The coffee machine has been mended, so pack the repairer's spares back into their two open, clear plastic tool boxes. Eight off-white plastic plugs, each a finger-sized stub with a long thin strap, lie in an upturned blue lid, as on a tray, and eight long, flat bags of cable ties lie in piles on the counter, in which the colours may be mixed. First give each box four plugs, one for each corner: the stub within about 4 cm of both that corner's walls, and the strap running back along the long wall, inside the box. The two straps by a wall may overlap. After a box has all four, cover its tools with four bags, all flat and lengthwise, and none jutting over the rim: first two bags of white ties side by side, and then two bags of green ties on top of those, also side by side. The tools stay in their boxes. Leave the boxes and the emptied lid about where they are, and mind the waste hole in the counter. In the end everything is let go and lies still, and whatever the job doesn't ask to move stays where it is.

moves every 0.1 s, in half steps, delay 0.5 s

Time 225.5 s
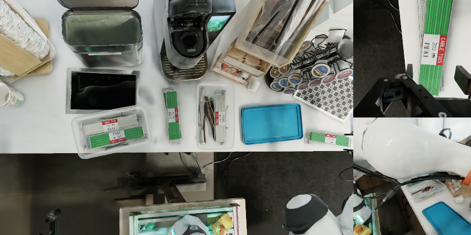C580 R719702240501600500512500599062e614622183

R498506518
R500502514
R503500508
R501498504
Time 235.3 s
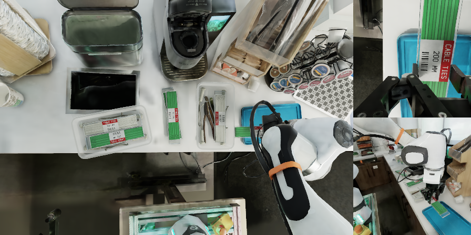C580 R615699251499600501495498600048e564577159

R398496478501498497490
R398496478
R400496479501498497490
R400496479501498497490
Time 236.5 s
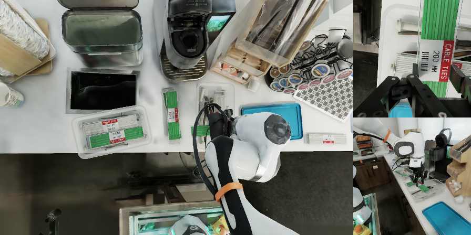C580 R572698253500600501489498599048e555575150

R401498481500500500490
R403498482500498500490
R404498484
R403498487
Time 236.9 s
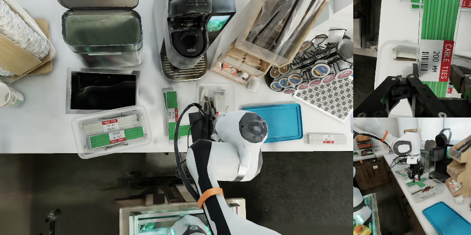C580 R558698254500600501486499599048e553574149

R404500491500500500490
R405500493
R404502496500500500490
R403504498498498501490
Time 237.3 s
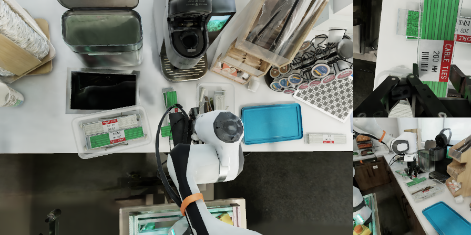C580 R543698253500600501484499599048e551574149

R405506500
R403508501
R402508500497500499490
R405508500497498499490
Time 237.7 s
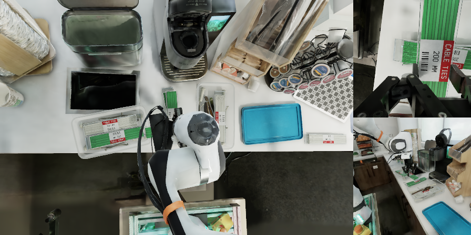C580 R527697253500600502482498598048e549575149

R405506500
R407506501498498497490
R410506501
R410506501498498497490
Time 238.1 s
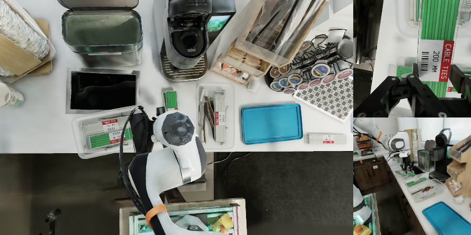C580 R512697253499600503480497598048e547575152

R410506501
R412506500497498495490
R412510500497498495490
R409516500496498493490
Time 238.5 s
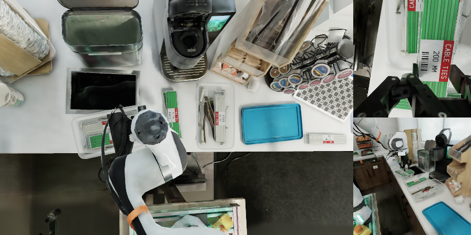C580 R499697254498600503478497598048e546576157

R418518499496500493490
R442534499496502493490
R466546499496502493490
R486550500496502493490
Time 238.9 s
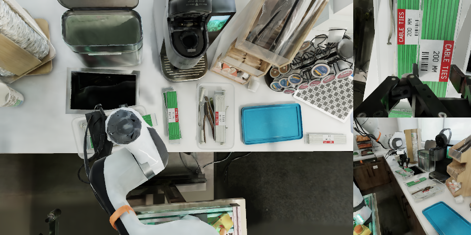C580 R485697255497600504476495597048e543578162

R496548501498502494490
R499540503
R504534502
R506528501
